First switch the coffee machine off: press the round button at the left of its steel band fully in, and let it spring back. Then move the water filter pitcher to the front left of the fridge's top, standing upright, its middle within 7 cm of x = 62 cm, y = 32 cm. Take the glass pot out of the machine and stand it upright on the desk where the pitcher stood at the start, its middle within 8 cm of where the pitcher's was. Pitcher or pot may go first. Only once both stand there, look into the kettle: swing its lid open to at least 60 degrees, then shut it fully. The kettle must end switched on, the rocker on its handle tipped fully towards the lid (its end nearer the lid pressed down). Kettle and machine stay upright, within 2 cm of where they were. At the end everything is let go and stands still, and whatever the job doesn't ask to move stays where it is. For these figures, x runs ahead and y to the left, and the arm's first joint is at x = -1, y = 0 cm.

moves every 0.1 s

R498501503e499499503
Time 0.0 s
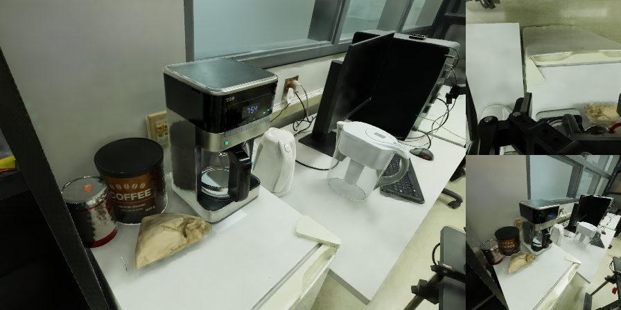C534 R585524330485599498425487436088e695473267

R490503512502501501500e497495512
R479506525504503502500e493489525
R465512540507504503500e487483541
R450519550509506503500e478479555
R435526555511506504500e465476564
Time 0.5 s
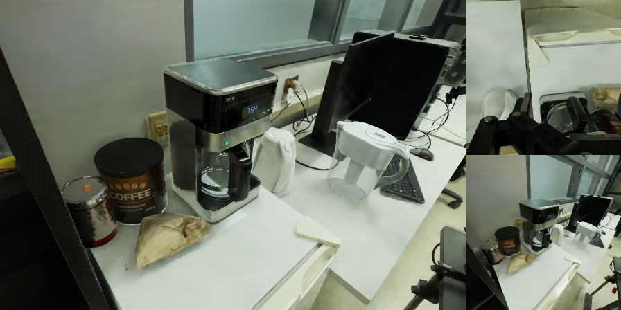C534 R578527339481598505423488437088e693470274

R422533555513505504500e452477567
R411538550515503505500e439479564
R404542542516501506500e428484556
R401543531517499507500e421489545
R402543518518496508500e418495532
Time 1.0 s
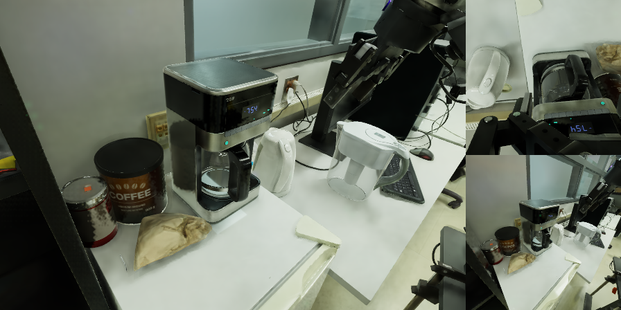C534 R545544356472593525423494437088e672463296

R407540506518494508500e420500520
R416535496516492508500e426504509
R428528490514491507500e436506501
R443520490511492506500e449507497
R460511494508494504500e465506497
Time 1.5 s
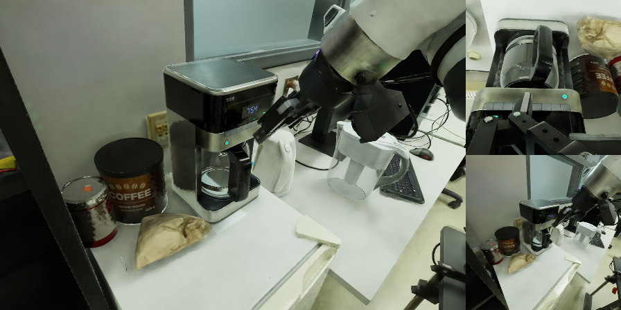C534 R518557352461584537430499428088e650464300

R476503500506497503500e480504498
R487497503504499502500
R492495504503500502500
R495494503
R496495503
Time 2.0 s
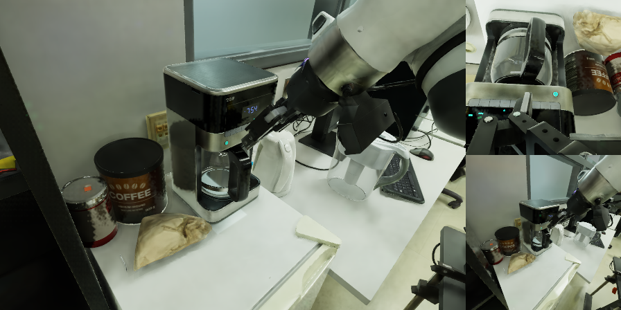C534 R514558352459583539432500427088e645465299

R496496503
R497497502
R498499502
hold
hold
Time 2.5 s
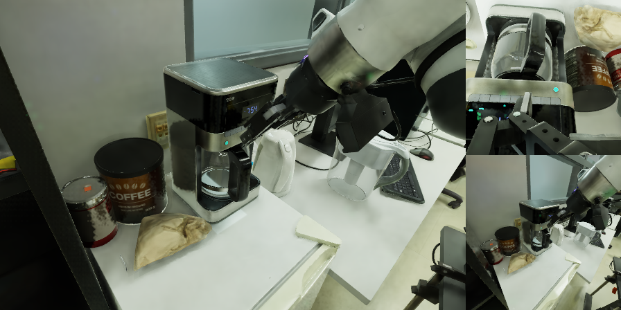C534 R514557353458582540432500427088e645465299

hold
hold
hold
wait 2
R497506504499500500460
R495512507499501500460
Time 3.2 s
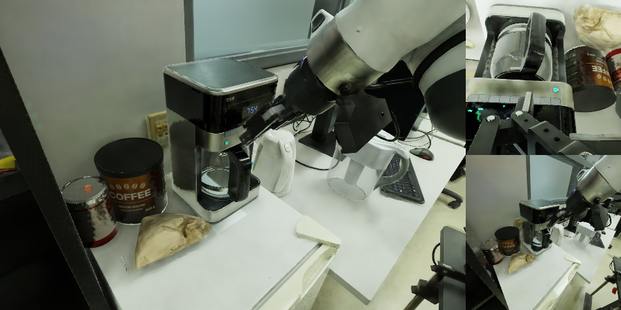C534 R513558353458582540432500427080e644465299

R492519511499502500460
R491523513499502500460
R489525513499503500460
R489525514499503500460
R488523515499504500460
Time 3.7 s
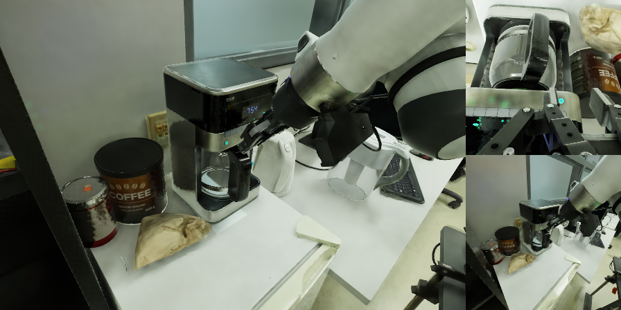C534 R511566357459582541430501428035e637467299

R488522517499504500461
R486518518499503500470
R486516518499503500479
R488510514498502500488
R489507513
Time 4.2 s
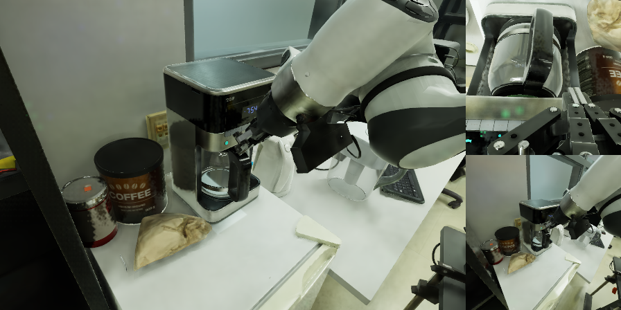C534 R507572362461581543427501431000e629470299

R489505512
R490503511
R492503508
R493503507
R493503506
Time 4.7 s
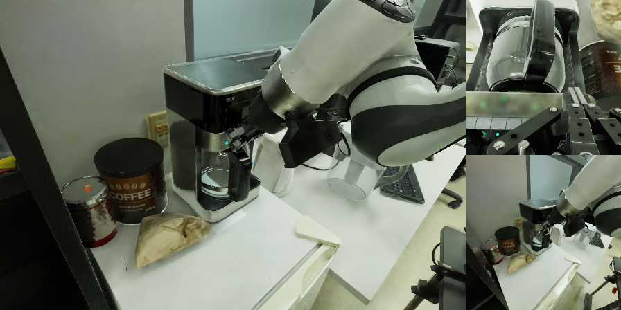C534 R504572366461581543427501432000e626472300

R493502506
R492502507
R493502506
R495503504
R497502503
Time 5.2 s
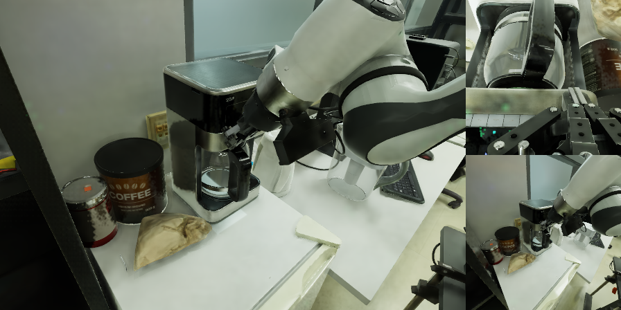C534 R502572367461581543427501432000e624473300

R497502503
R497502503
R497502503
R498501503
R498501504
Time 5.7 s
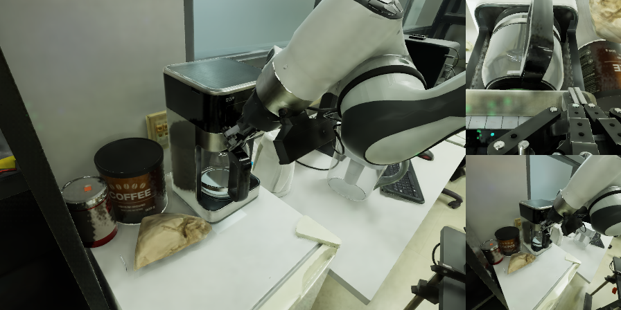C534 R502573367461582541427500431000e624473301

R498500504
R498500504
R498500504
R499500504
R499500504
R499500504
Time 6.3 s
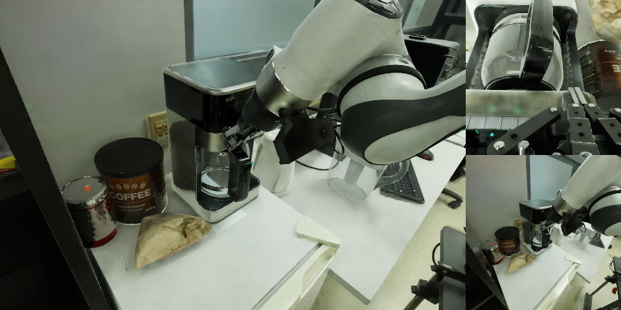C534 R502573367461582541428500431000e624473301

R506498496501500500540
R514497487501500500540
R528495483499501500540
R543494480497502500540
R551493478495502500540
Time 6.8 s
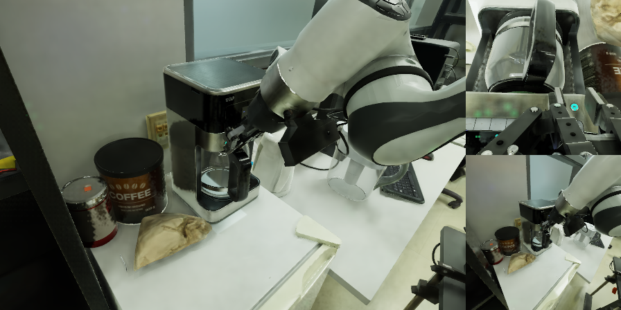C534 R505573366461582541428500431033e626472301

R556493490492502500540
R557495502490503501540
R556497512488503500540
R545499508491501500534
R542499509491500500525
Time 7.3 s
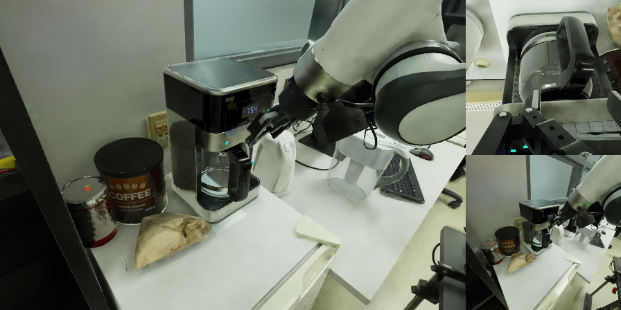C534 R518571372463585536425495435071e635468302

R541501509490500500516
R543501514488501500508
R537500508490501500500
R539501507490500500500
R541503505489500499500
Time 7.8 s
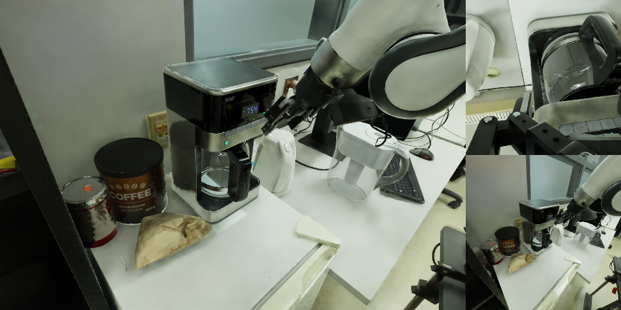C534 R529571382462588529423488438088e639467304

R546505508487500499500
R538503502490500499500
R540505501490500500500
R542508499490500501500
R548512500489501501500
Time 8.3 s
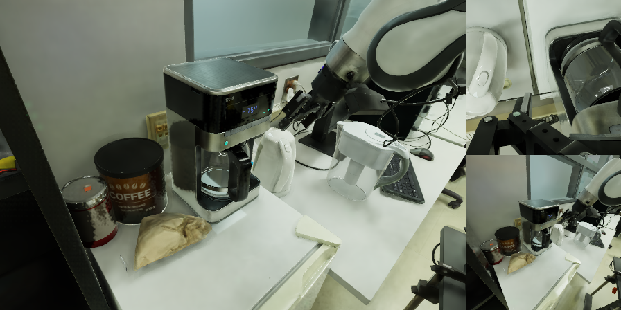C534 R541574391462590521422481441088e642467306

R541510496491500501500
R542511494491500502500
R543513491491500503500
R548517492490500503500
R540513489492500502500
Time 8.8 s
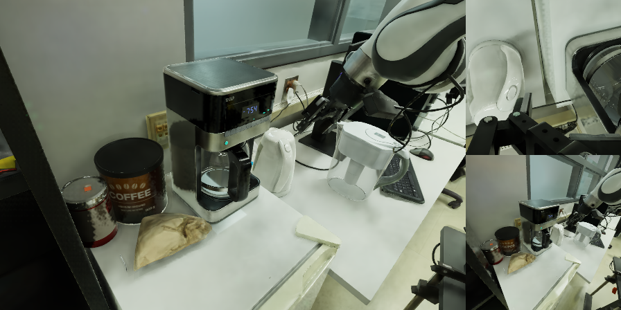C534 R553579397461590517421476444088e644466308

R540514487492499503500
R540515484492499504500
R545519484492500505500
R538515484493500504500
R538516482494499505500
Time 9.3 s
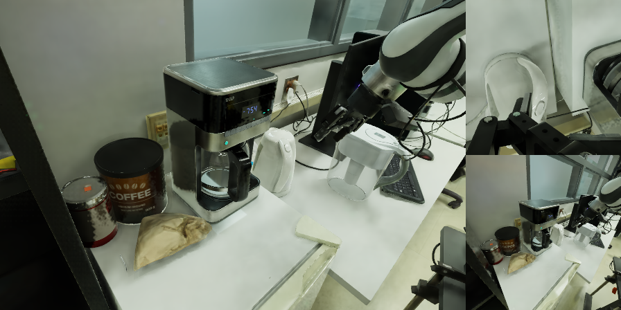C534 R566586400459590514420471447088e646466309

R538517481494499505500
R542520481494499506500
R534515481494500505500
R535517480494500506500
R535519479495500506500
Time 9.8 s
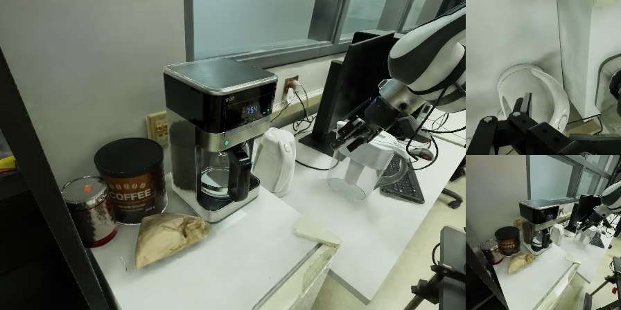C534 R580593400455588512421466449088e647466310

R539523479495499507500
R531518480495499505500
R532519480495499506500
R533522481496500506500
R537527480496500506500
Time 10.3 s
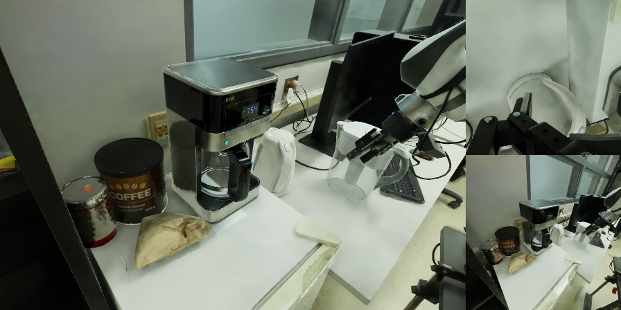C534 R592601398450586511422461451088e648466312

R530522482496500505500
R531522483497500505500
R532522484498501505500
R538525484499501506500
R530520484498501505500
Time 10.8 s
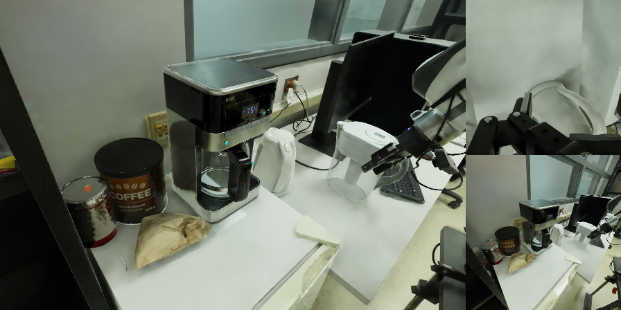C534 R604609397447584512423458452088e647468315

R532519486500501505500
R533518488501502504500
R538520489502502505500
R530516488501502504500
R532514491503502504500
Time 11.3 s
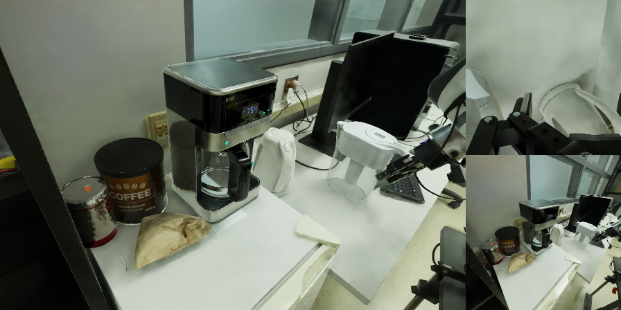C534 R617616398445582517423458452088e645470320

R534513494506503503500
R538513496508504503500
R530510493505503503500
R531507497508504502500
R532503502511505501500
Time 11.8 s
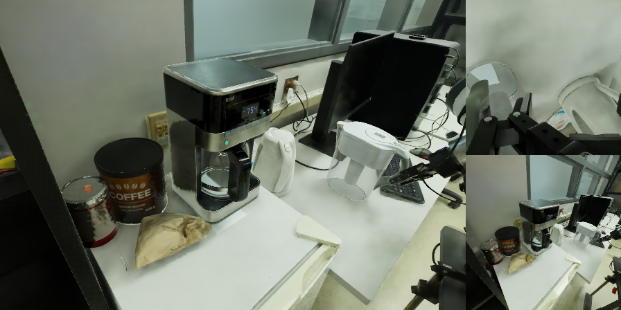C534 R630620402447579529420464451088e644472324

R531501503512506500500
R533497506515507499500
R534493510518507498500
R531488513520508497500
R527486512519508496500
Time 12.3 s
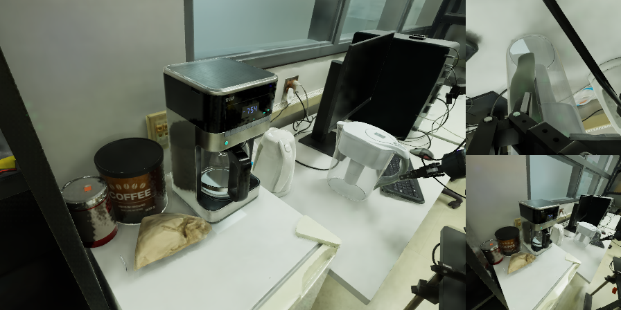C534 R644619411456573552414481453088e645472326

R518488506515506497500
R512488503513504498500
R508489500511503499500
R506490499510503499500
R504491496508503500500
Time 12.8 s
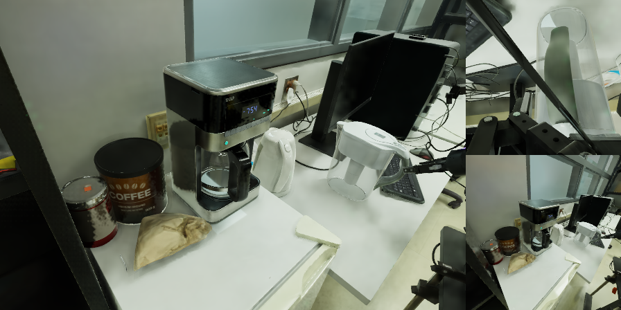C534 R650615418464565567410494457088e645472326

R501493493506502500500
R500494492505502501500
R499494492505502501500e497497491
R500494492505502501500e495497491
R500495491505502500500
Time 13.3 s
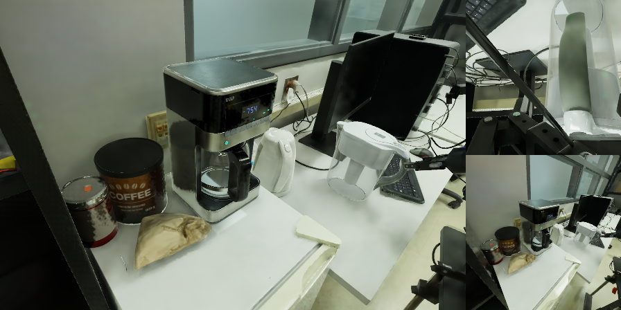C534 R653612421468560573409500459088e644472326

R498498489503501501500
R497500487
R497500486
R496500486
R496500486e500497493
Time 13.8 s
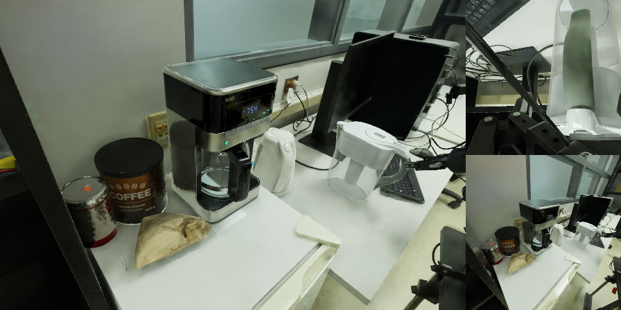C534 R653612421469559574408502460088e643473325

R495500487
R496499490
R497499494
R498498498
R499497501
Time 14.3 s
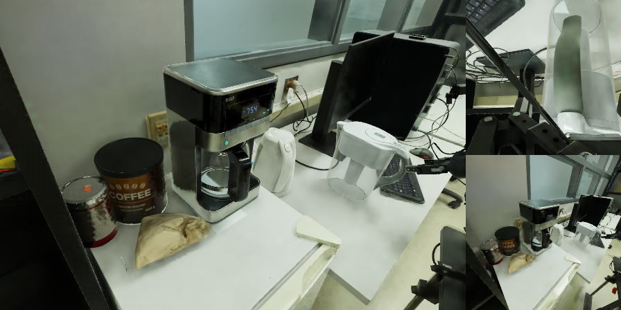C534 R652612418468559574409501459088e642472324

R499497502
R500497501
R500499501
hold
hold
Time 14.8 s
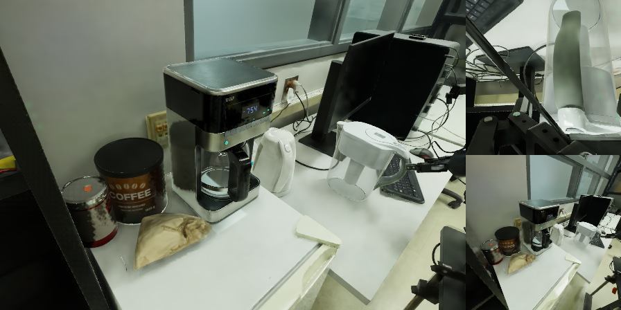C534 R652611418467558575408500460088e643472324

hold
hold
R497507508499500499472
R494513517499500499472
R490520527499499499475
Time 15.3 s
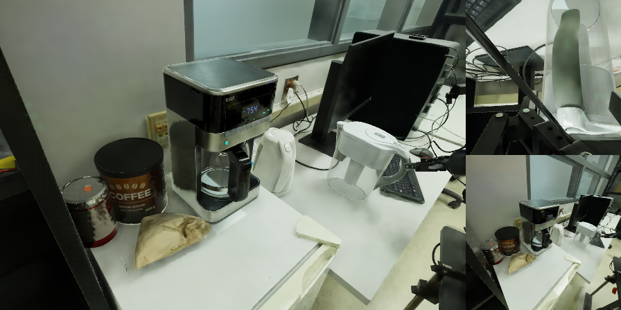C534 R651611419467558575408499460076e643472324

R488527535499499498485e448538531
R489532536499499498494e445542533
R490536534498500497500
R486533522497500497500
R482528511497500497500
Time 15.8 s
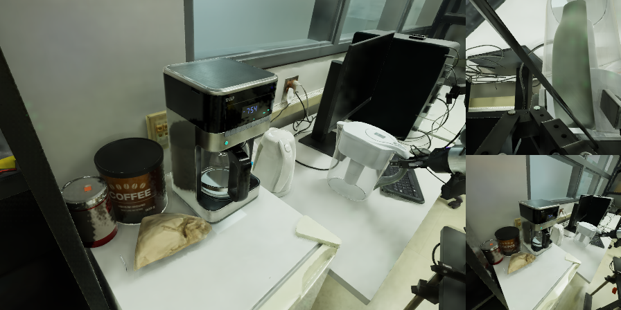C534 R646617429467558574409499460060e630481331

R478521499496499497500
R476515491495499496500
R481511491495499497500
R479508490494499497500
R479505491494500497500
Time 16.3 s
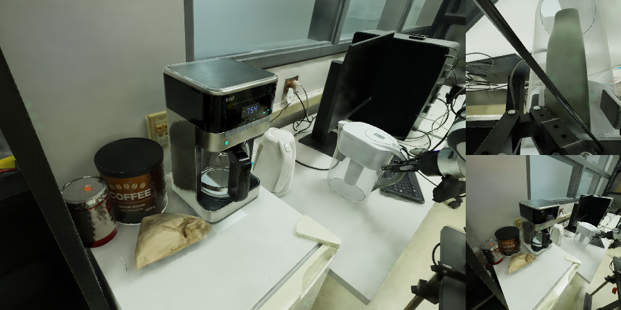C534 R640621427467562571409500458060e626482330

R478503491495500497500
R479494499496500498500
R480486507497500498500
R485487508e500495492
R489491506e499497494
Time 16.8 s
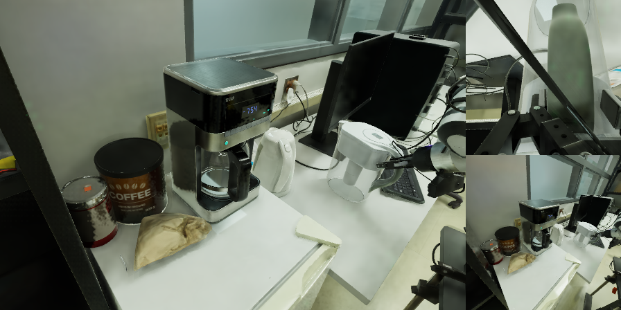C534 R635618427469565569409500459060e626481327

R492496503
R494498503
R495498503
R495498503
R495498503
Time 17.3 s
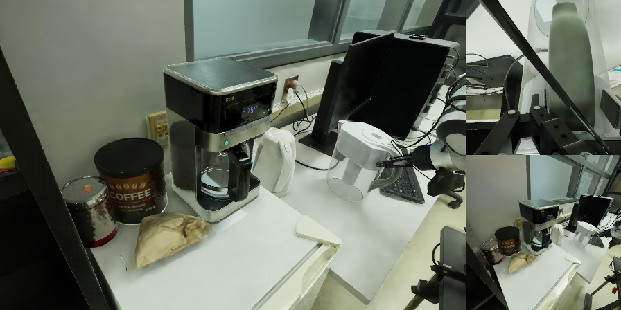C534 R634618427469566569409500459060e626480326

R495498503
R496499502
hold
hold
hold
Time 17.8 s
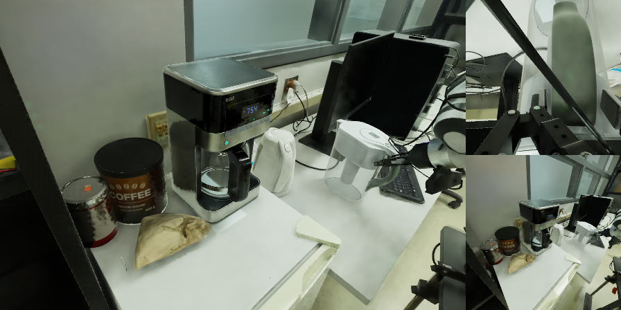C534 R633617428469566568409500458060e625480326

R502501500
R501501500
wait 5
R501501500500500500460
R501501500500500500460
R501501500500500500460
R501501500500500500460
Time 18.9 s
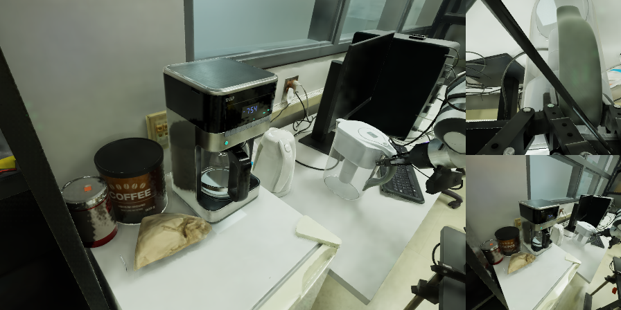C534 R633617427469566568409501458037e625480326

R501501500500500501461
R501501500500500501466
R501501500500500501466
R501501500500500501466
hold
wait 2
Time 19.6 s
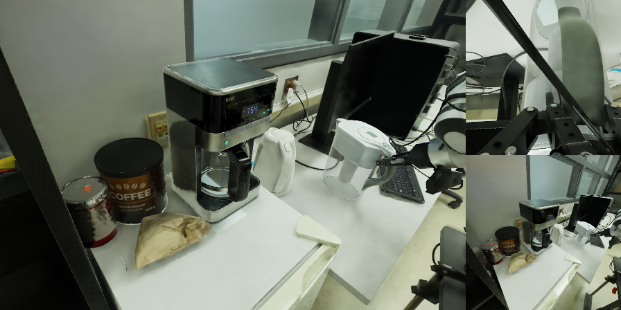C534 R633617428469566568409500458034e625480326

hold
R499497498
R497493497
R492482494
R488471491
R483456487
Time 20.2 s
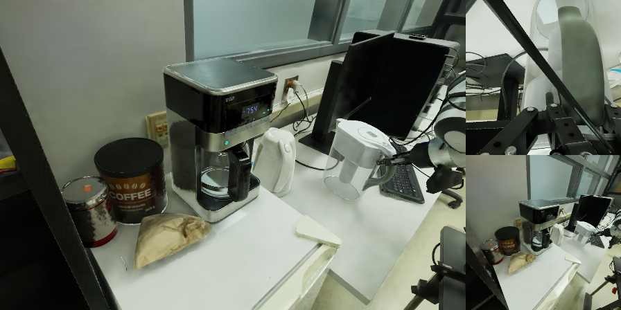C534 R633616427469567568409501458034e626479325

R478443484
R480447487e547465466
R485458490503499503490e541473474
R492471493503499502490
R496480496
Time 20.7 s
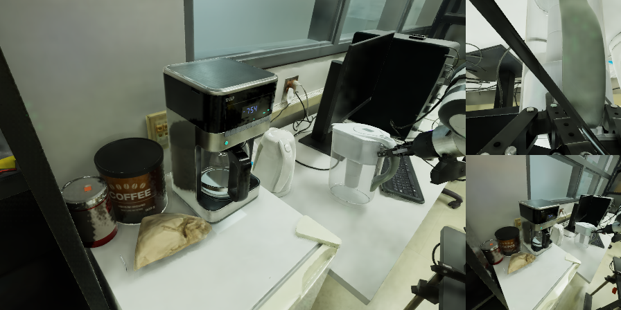C534 R628606424470567567409500459035e633473317

R497483499
R495483501
R494484501
R493486502502499502490
R495489502
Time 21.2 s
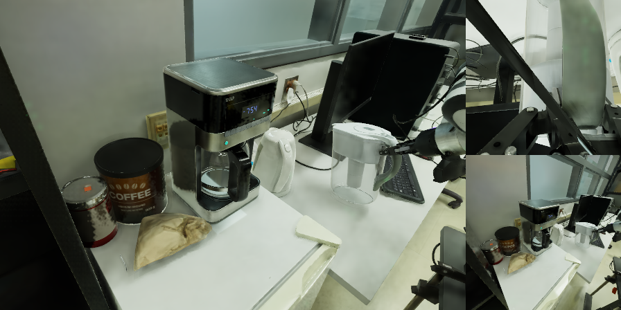C534 R628604423470567568409501458035e636471316

R497493502
R499497502
hold
R500502501
R501503501
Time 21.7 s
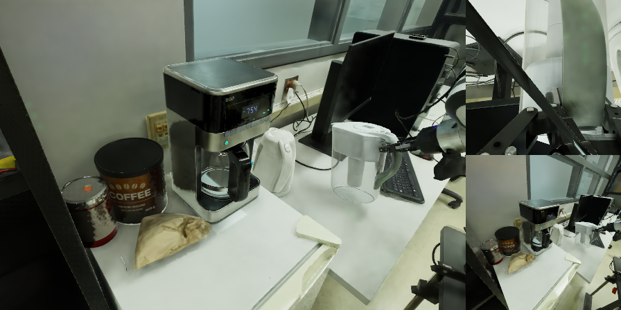C534 R627602423468566568409499458035e639470315

R500503501
R500502502
R500502502
R500502502
R500502502
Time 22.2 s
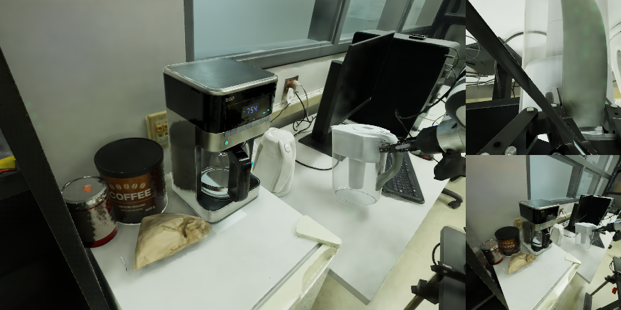C534 R627602423468566568409500458035e639470315

R500502502
R500502502
R500501502
R500500502
R500500502
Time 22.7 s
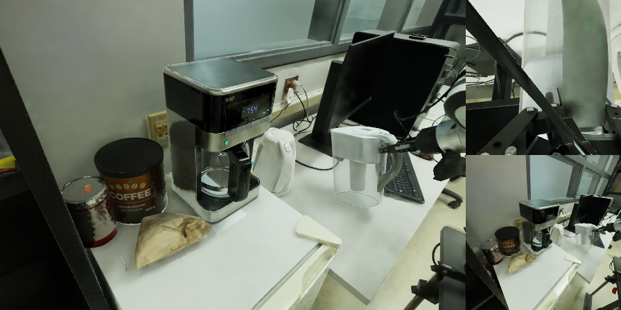C534 R627602423468566568409500458035e639470315

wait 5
R505506492498499499490
R509510485496498498490
R513515477494498497490
R518520470492497496490
R522525463491496495490
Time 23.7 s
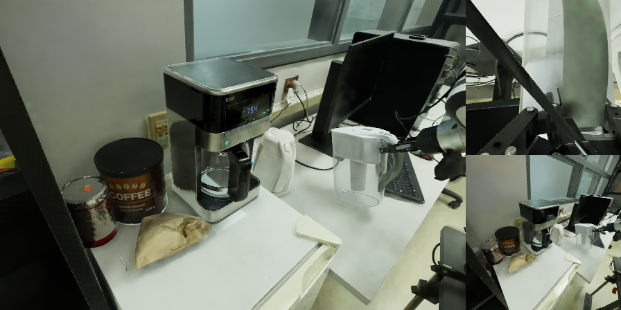C534 R628602423468567567410500457034e639470316

R524530458489495494490
R525534454488495494490
R524537452487495493490
R519534457488496494490
R516535459489496493490
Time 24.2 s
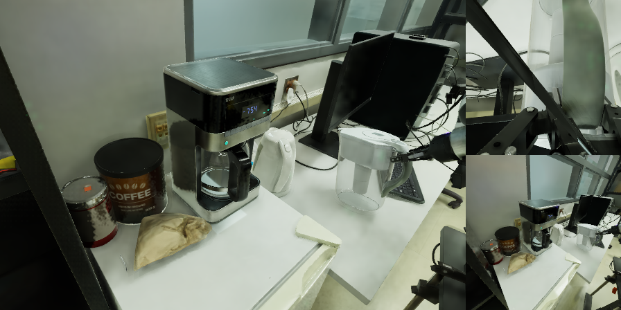C534 R635607416468571563411500455034e643469316

R512534461489496493490e483505501
R500500500500500500490
hold
R496495505
R498497502
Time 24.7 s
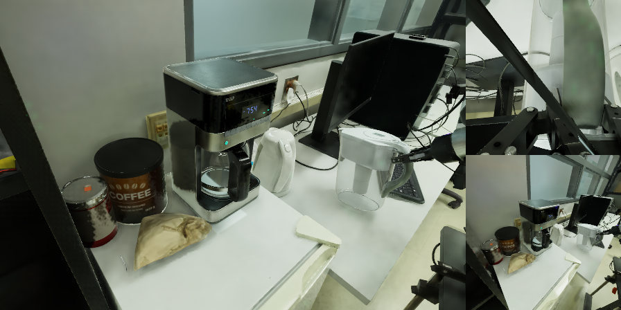C534 R636607417468571563411500455034e643469316

hold
R500501496
R501503494
R501503494
R501503494e502499500
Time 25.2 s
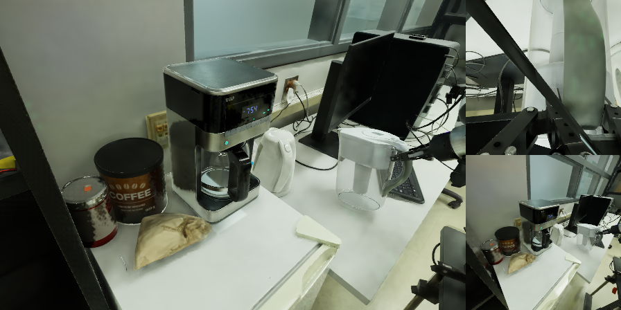C534 R635606418468571563411500455034e643469316

R501503494e503499500
R502503494
R502503494
R503507489497501498514
R504510484497501498508
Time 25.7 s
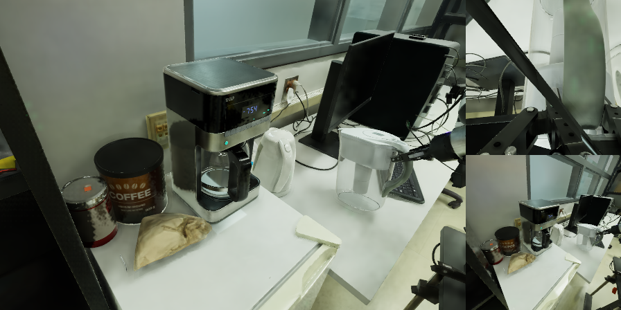C534 R636606417469572562410500456037e642469316

R505513481496501497508
R504514480495500497500
R501514482495499497500
R500513484495498498500
R499509489497498499500
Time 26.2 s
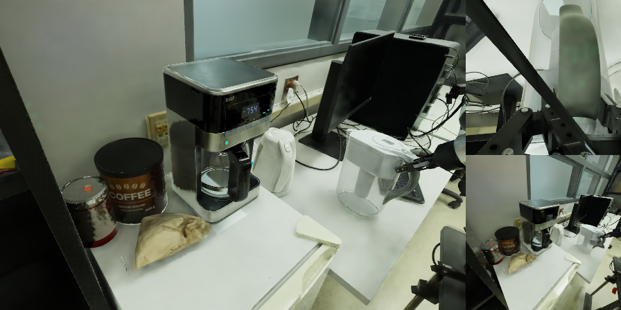C534 R638611409472577558410500457042e642469316

R500509491497499499500
R501509493497499498500
R501509493497499498500
R500507497497499499500
R500507498498498499500
